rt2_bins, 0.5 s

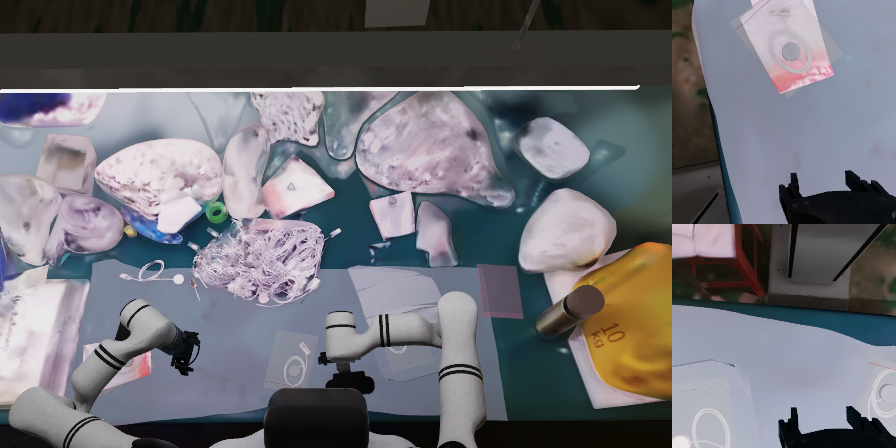R 246 -50 68, 3 1 -100, -10 99 0, 63. L 258 310 83, 0 -1 -100, 99 -14 0, 63. Camera 24 -42 1283, 44 0 -90, -1 -100 0

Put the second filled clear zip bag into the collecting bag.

0 134 163 126 127 129 119 2 133 175 128 128 129 196 0
